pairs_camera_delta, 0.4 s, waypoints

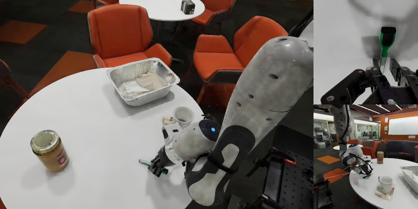R -15 235 766, -46 49 74, -38 64 -67, 25. Camera 729, 8 -69 -72

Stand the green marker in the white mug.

position x=+2 y=-1 z=-1 rotation rx=+0.0 ry=+0.3 rz=-0.3 grip=-25
